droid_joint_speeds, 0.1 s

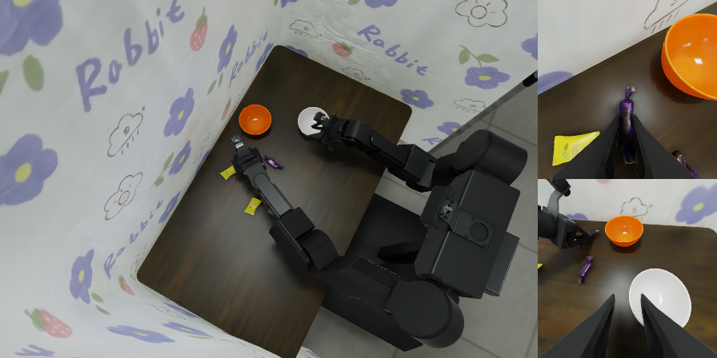R joints -5 7 3 -112 -8 -1 68, 437 -197 111, 74 8 -66, 11 -99 -1, 36. L joints 47 5 -36 40 22 -7 -44, 630 -32 21, 52 -35 -78, -54 -84 2, 19. Camera 353 290 1291, 11 -22 -97, -88 -48 1

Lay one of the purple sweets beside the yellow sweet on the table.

[-0.32, -0.03, 0.12, 0.22, 0.04, 0.03, 0.13, 0.63, -0.02, -0.04, 0.01, 0.10, 0.00, -0.01, -0.02, 0.68]
